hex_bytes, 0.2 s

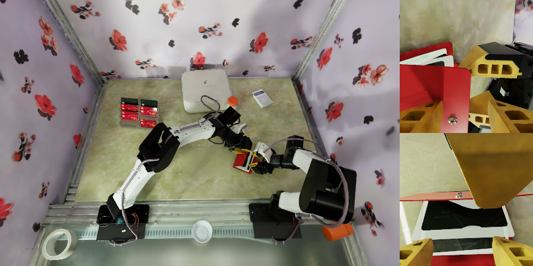R 239 812 331, -70 65 31, 42 1 91, 50. L 205 781 364, 74 59 -32, 54 -81 -22, 38. Camera 851, 0 86 50, 100 0 0

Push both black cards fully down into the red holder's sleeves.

8037FB805800800800774800800800800800800962
